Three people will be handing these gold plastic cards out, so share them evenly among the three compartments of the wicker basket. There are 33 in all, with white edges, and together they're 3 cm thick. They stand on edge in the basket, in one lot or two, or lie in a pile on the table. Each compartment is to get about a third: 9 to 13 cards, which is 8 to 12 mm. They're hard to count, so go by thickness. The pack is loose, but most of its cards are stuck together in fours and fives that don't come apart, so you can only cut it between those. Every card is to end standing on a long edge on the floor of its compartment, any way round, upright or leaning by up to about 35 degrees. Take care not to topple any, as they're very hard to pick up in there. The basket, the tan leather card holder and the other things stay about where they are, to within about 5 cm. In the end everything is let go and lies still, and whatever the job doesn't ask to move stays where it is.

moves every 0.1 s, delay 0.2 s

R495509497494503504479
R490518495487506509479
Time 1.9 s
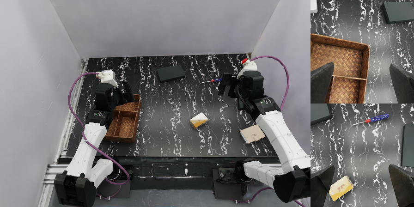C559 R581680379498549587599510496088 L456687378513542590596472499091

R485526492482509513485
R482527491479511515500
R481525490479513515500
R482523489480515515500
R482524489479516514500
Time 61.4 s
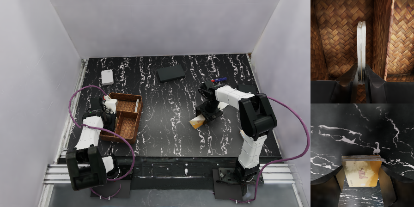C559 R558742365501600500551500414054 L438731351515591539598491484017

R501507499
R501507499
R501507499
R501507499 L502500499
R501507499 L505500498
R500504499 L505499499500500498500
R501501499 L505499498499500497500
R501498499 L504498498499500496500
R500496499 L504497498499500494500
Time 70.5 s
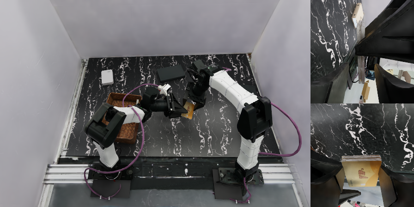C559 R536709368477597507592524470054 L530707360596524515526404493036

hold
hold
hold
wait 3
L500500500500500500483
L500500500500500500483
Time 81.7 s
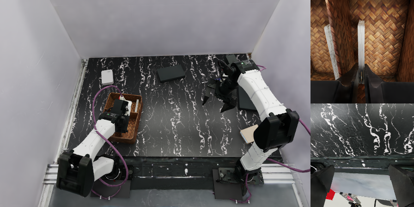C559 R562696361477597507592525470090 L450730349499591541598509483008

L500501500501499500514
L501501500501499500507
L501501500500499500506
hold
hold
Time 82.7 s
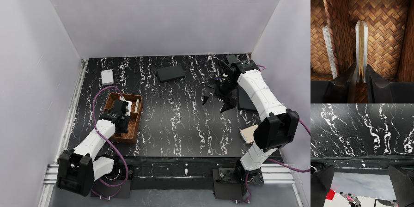C559 R562696361477597508592525470090 L450731349499591541598509484015

L495499500500500503500
L495498500501501505500
L495497500501501506500
L494497501501500507500
L494496500501500507500
L493496501501500507500
L493495500501499508500
L493495500501499508500
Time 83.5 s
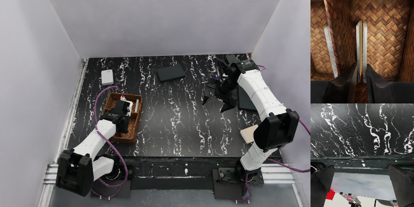C559 R562696361477597508592525470090 L450730349495590543598513483015

L493494500500499508500
L492494500500498508500
L492493500500498508500
L493493501501498507500
L494492502501499505500
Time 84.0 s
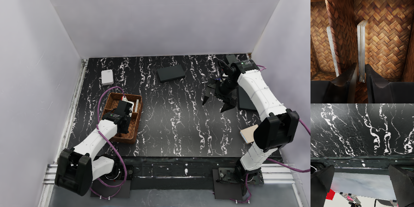C559 R562696361477597508592525470090 L449730349490590543596520482015

L495489502501498504500
L495487502500499503500
L496484502501499503500
L497481503
L497480503
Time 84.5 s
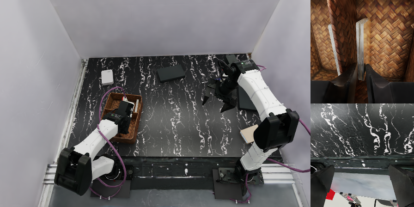C559 R562696361477597508592525470090 L449729348487589543596522482015

L497480502
L497464502
L497448502
L497435502507500501540
L495433500513502500540
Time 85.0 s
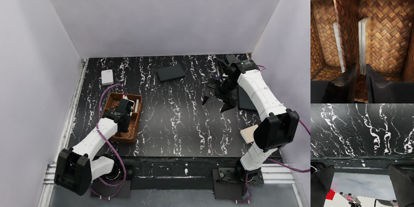C559 R562696361477597508592525470090 L449723349487589543596522482015

L493440494517503500540
L492443493520504500538
L493443496522505501534
L493442499524506501519
L493457501517504502500
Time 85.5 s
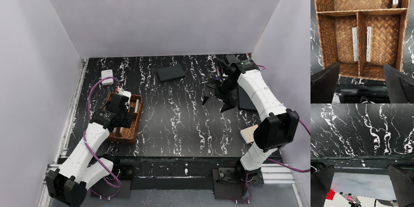C559 R562696361477597508592525470090 L450701350494578563597520484089

L493472502510502503500
L495484503505501504500
L496489503502500504500
L496489503503500503500
L496489503503500503500
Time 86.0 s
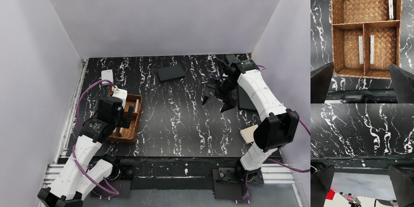C559 R562696361477597508592525470090 L450693349497569573596522483090

L496490502503500502500
L497492501
L498496500
hold
hold
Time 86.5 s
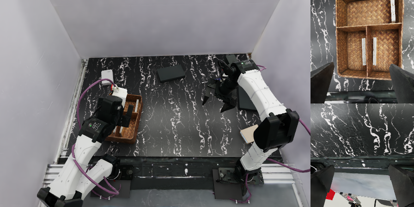C559 R562696361477597508592525470090 L449690350496566575596524484090

hold
hold
hold
hold
hold
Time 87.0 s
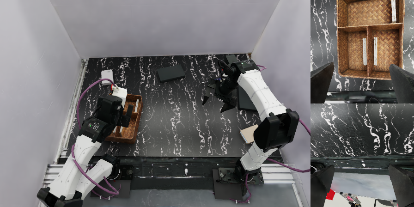C559 R562696361477597508592525470090 L449690350496567574596524484090

hold
hold
hold
hold
hold
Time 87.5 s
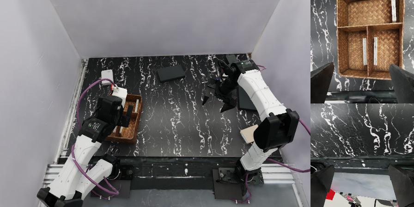C559 R562696361477597508592525470090 L449690350496567574596524484090

hold
hold
hold
hold
hold
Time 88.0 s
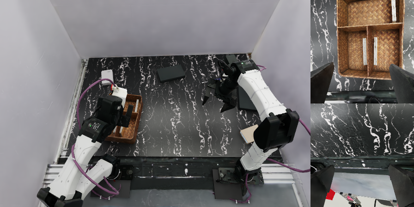C559 R562696361477597508592525470090 L449690350496567574596524484090

done
